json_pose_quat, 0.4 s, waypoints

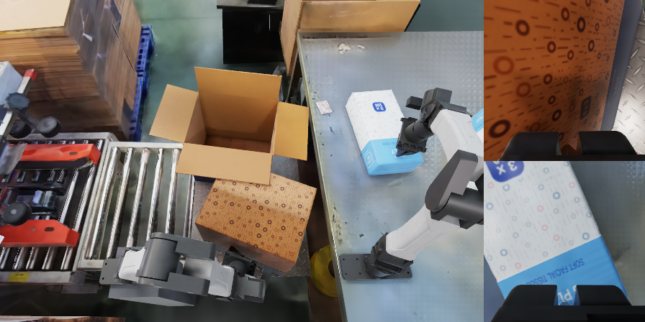R 329 -470 414, 29 -11 -95, -34 -94 0, 0. L 78 74 235, 66 -24 -72, -68 23 -70, 0. Camera -122 46 1212, 48 -1 -88, -2 -100 0
{"right": {"position": [0.329, -0.470, 0.414], "rotation": [0.027, 0.973, -0.172, 0.154], "gripper": 0.000}, "left": {"position": [0.078, 0.074, 0.235], "rotation": [0.214, -0.536, 0.755, -0.310], "gripper": 0.000}}

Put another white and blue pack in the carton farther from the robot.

{"right": {"position": [0.278, -0.409, 0.394], "rotation": [-0.016, 0.989, -0.126, 0.073]}}
